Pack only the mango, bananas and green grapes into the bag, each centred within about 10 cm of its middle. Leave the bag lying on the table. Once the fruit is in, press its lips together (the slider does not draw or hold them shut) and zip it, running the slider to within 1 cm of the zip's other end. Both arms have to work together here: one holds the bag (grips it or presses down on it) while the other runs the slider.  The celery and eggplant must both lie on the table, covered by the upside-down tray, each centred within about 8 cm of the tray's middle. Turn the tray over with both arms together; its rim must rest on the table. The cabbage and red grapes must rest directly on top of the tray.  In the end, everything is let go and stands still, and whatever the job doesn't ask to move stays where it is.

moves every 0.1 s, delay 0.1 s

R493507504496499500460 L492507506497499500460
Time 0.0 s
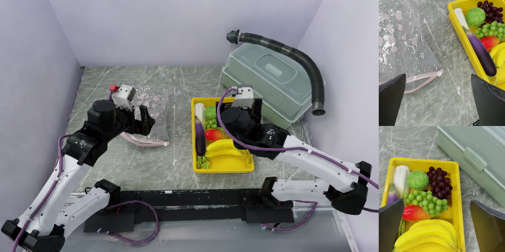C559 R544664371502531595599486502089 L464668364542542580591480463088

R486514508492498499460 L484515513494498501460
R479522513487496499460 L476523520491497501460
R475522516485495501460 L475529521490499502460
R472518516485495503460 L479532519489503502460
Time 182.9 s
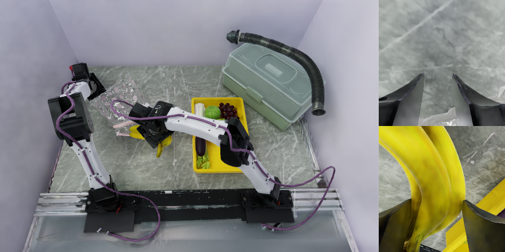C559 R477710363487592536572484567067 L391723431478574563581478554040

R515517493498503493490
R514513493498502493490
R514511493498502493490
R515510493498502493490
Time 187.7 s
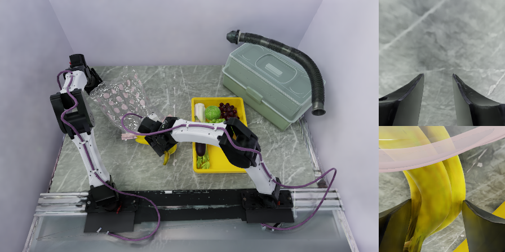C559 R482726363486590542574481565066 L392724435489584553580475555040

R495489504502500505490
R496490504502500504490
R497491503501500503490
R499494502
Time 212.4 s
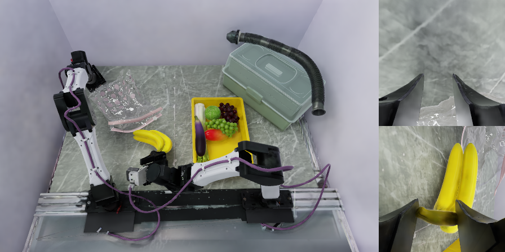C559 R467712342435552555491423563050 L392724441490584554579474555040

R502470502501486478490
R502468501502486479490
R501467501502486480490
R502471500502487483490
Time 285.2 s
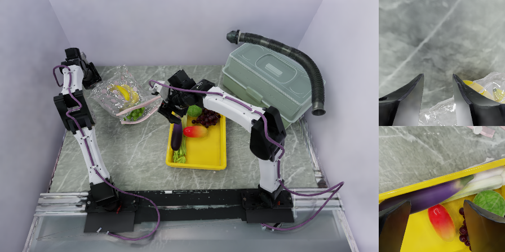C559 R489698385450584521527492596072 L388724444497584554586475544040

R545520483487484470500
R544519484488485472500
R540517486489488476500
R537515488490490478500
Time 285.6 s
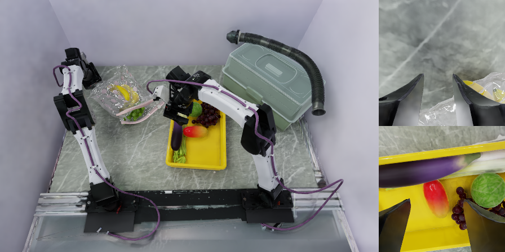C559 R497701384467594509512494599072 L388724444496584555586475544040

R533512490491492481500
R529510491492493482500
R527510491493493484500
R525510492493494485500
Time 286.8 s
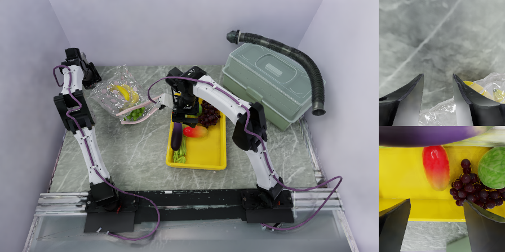C559 R506703382487599501500499600072 L388724445496584555586475544040

R509506495496499495500
R507505497497500496500
R504503497
R502501498
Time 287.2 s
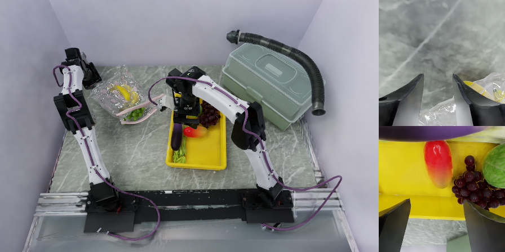C559 R508704382491600498499502600072 L388724445496584555586475544040

hold
hold
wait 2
R499515500500496500493
R498530499500492500493
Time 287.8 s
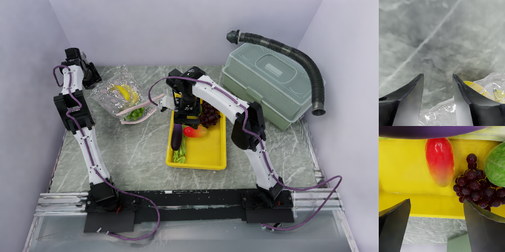C559 R509704381492600497499503600070 L388724445496584555586475544040

R499542498500490500495
R496541500501491502500
R492524505504493505500
R490516507505495506500
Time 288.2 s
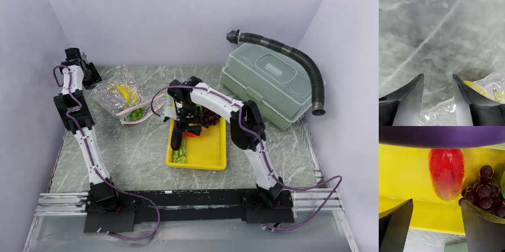C559 R511718380498600492492508599065 L388724445496584555586475544040

R490514506505497506500
R493515503504498504500
R495511501503499504500
R495508502503499504500
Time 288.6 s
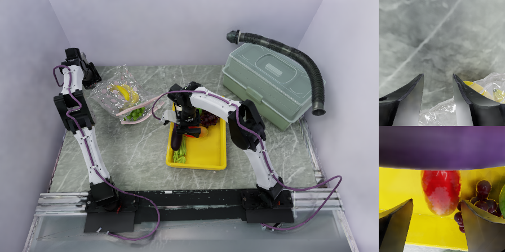C559 R510724381496600494490506599065 L388724445496584555586475544040

R495507501503499503500
R495506501502499503500
R496506500502499503500
R497507499502499502500
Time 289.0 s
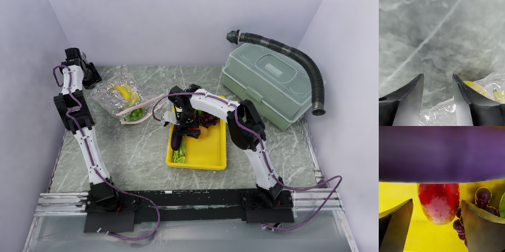C559 R510726381495600495490504599065 L388724445496584555586475544040

R498509498
R497506499
R496503500
R497501499
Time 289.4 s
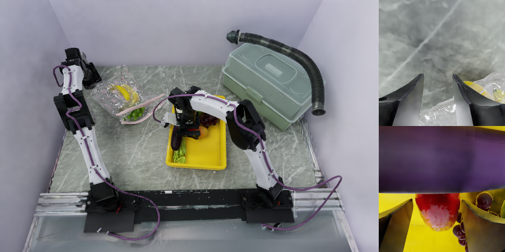C559 R510728381494600496490504599065 L388724445496584555586475544040

R498501498501499501460
R499501498500499501460
R499501497500499501460
R499501497500499501460
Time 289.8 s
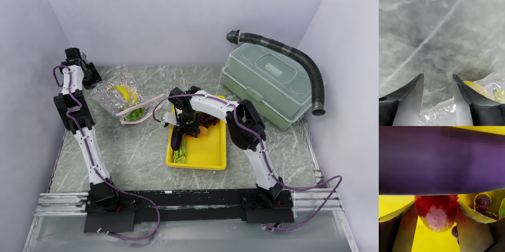C559 R509728381494600496490503599048 L388724445496584555586475544040

R499500497500499501460
R499500497500499501460
R499500497
R499500498
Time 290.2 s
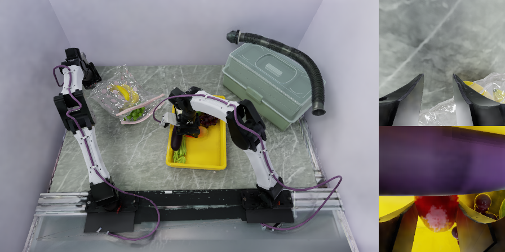C559 R509729381493600497490503599048 L388724445496584555586475544040

R499500498
R499500498
R499500498
R499500498
R499500498
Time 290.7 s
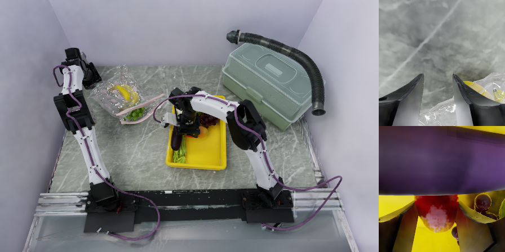C559 R509729381493600497489502599048 L388724445496584555586475544040

R499500498
R499500498
R499500498
R499500498
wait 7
R499486499 L497500507
R499471499501500501490 L494500514
R498457500502500503490 L493503515
R497443503503500504490 L493507515
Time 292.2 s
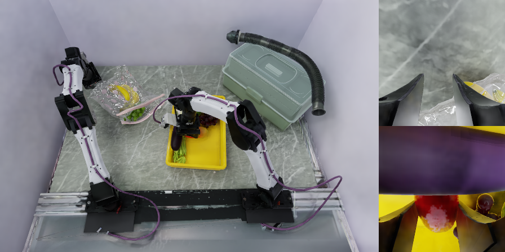C559 R510728380494600495488504599048 L387724446497585553586475544040

R496431509506501505490 L496506509
R498440511507501505490 L496498510504500501500
R494442511508501506490 L497496510506500501500
R491445509509500506490 L499498509506500501500
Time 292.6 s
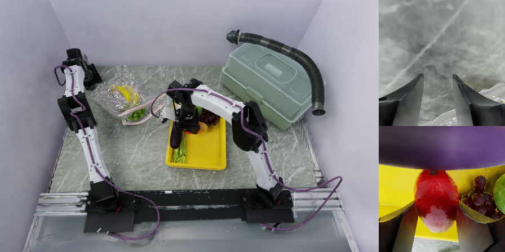C559 R508715380491600496488503599048 L387728446498586550586476545040

R490449509509499505490 L499498509506500501500
R486460508514496506490 L499489510507500501500
R485472508518493506490 L498486511507500501500
R480481510523491506490 L498486511507500501500
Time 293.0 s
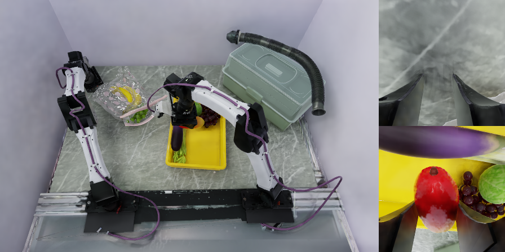C559 R503706379486599501484497599048 L387731445498587550586476545040

R473484516528489508490 L498486511506500501500
R466486523531488510490 L498486511506500501500
R463487527532488512490 L498486511506500501500
R461486530533489513490 L498486511506500501500
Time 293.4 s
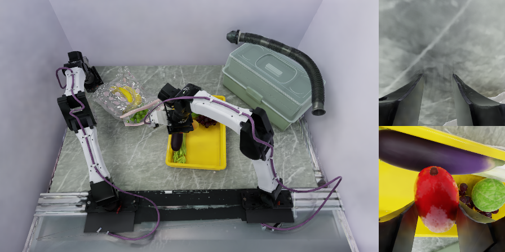C559 R496708375479597514470480593048 L387731445498587550586476545040

R459483532534489514490 L498486511506500501500
R457480532534489514490 L498487510506500501500
R454477532534489515490 L498488508505500501500
R451479530534488516490 L499489506504500501500
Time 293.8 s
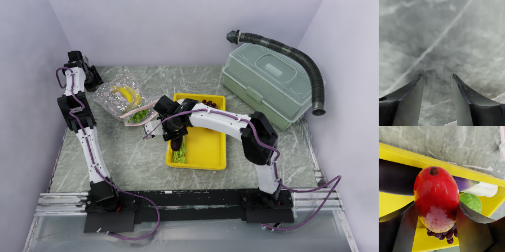C559 R487710377469590531460458582048 L387731447497585552586475544040

R451481528533488516490 L500490504
R453481525531489516490 L500491502
R456481523529490515490 L500492501
R464479523524493513490 L499492501
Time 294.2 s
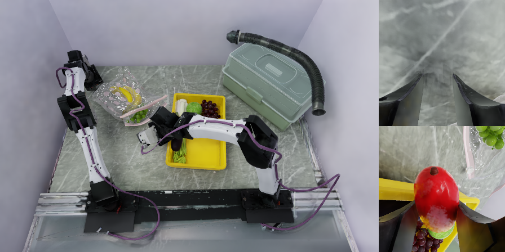C559 R477712378456579543455440566048 L387730447497584553586475544040

R469478524523495512490 L500493501
R473479525521498511490 L500496500
R478485523519499509490
R481489521517500507490 L500502498
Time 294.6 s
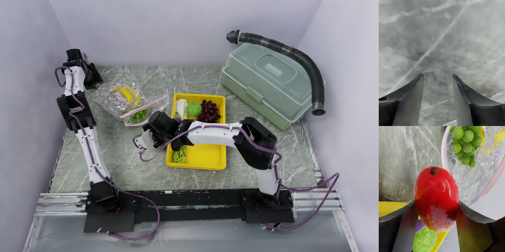C559 R469710379444567548455426551048 L386727448496583555587475543040

R484489520515500506490 L500504498
R485487519515501507490 L500505498
R486486519514501507490 L501505498
R487487518513501507490 L501505498
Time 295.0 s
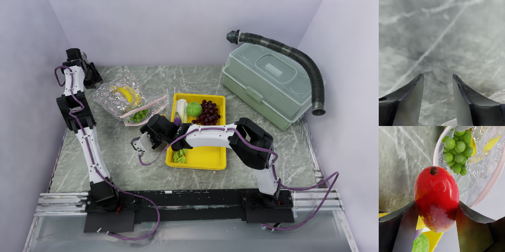C559 R465711380440562550455422543048 L386727448496583555587475543040

R490487518511503506490 L501505498
R494487517510504505490 L500505498
R496487516508504504490 L500505498
R497488516507505504490 L500505498
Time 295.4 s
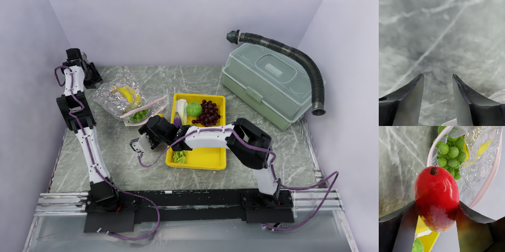C559 R463710380437559551456419539048 L386727448496583555587475543040

R498489516507505504490 L501505498
R498489516507505504490 L501505498
R498490514506505503490 L501505498
R499491512504504503490 L500504499
